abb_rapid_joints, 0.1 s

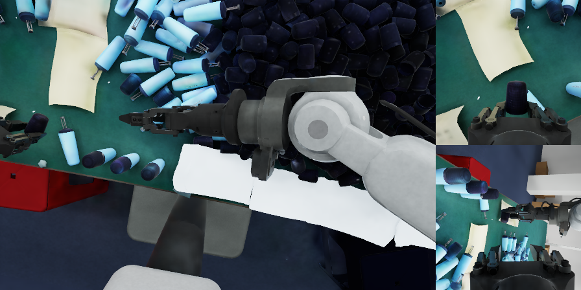R joints 31 44 -92 107 -31 29 11, 338 108 257, -15 90 -41, -15 39 91, 53. L joints 100 47 -6 -121 -109 8 3, 252 371 101, 8 -14 -99, -39 -91 9, 36. Camera 370 -25 721, -11 -3 -99, 20 -98 1
T_ROB_R: MoveAbsJ [30.9,44.2,-91.6,107.5,-31.3,29.4,10.5], vmax, fine, tool0;
T_ROB_R: g_MoveTo 52.5;
T_ROB_L: MoveAbsJ [100.0,46.5,-6.4,-121.0,-108.7,7.5,2.5], vmax, fine, tool0;
T_ROB_L: g_MoveTo 36.3;

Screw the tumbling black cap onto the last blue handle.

T_ROB_R: MoveAbsJ [32.1,44.7,-93.1,107.5,-31.0,28.8,11.5], vmax, fine, tool0;
T_ROB_R: g_MoveTo 53.9;
T_ROB_L: MoveAbsJ [95.8,51.2,-9.7,-126.4,-98.1,4.4,4.5], vmax, fine, tool0;
T_ROB_L: g_MoveTo 0.0;
